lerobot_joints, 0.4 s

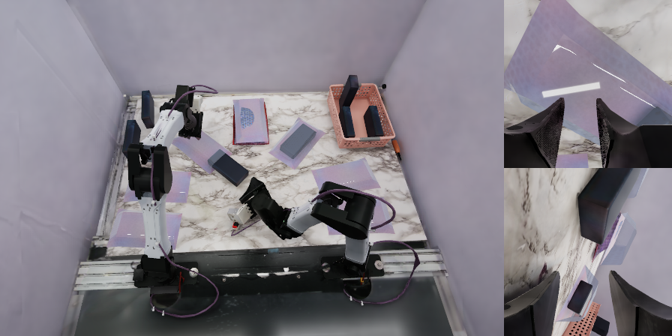R joints 61 109 35 46 27 -84, 289 6 38, 77 47 -44, 31 33 89, 53. L joints -8 128 109 -43 0 -1, 511 236 64, 45 -7 -89, -14 -99 1, 33. Camera -148 45 959, 49 -3 -87, -4 -100 1
{"right_j1.pos": 61.1, "right_j2.pos": 109.2, "right_j3.pos": 34.9, "right_j4.pos": 45.8, "right_j5.pos": 26.9, "right_j6.pos": -83.6, "right_grip.pos": 61, "left_j1.pos": -7.5, "left_j2.pos": 128.0, "left_j3.pos": 108.7, "left_j4.pos": -42.8, "left_j5.pos": 0.5, "left_j6.pos": -0.5, "left_grip.pos": 39}

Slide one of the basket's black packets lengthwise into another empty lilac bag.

{"right_j1.pos": 60.9, "right_j2.pos": 112.2, "right_j3.pos": 37.9, "right_j4.pos": 48.6, "right_j5.pos": 26.8, "right_j6.pos": -84.3, "right_grip.pos": 61, "left_j1.pos": -7.5, "left_j2.pos": 129.0, "left_j3.pos": 108.5, "left_j4.pos": -43.6, "left_j5.pos": 0.3, "left_j6.pos": -0.4, "left_grip.pos": 39}
